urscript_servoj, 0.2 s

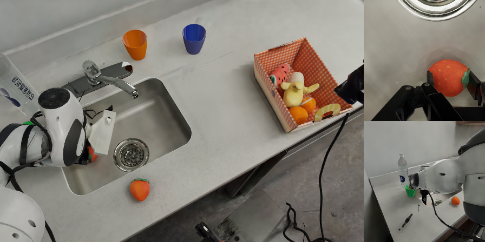R joints 52 80 -58 -95 84 121 -85, 636 35 -120, 1 6 -100, -72 69 3, 48. Camera 197 -2 769, 34 -28 -90, -63 -78 0
servoj([0.9055, 1.3944, -1.0038, -1.6522, 1.4692, 2.1102, -1.4894])
rq_move(116)

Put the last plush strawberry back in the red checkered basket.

servoj([0.9541, 1.3173, -1.0765, -1.7238, 1.4099, 2.0587, -1.4776])
rq_move(230)
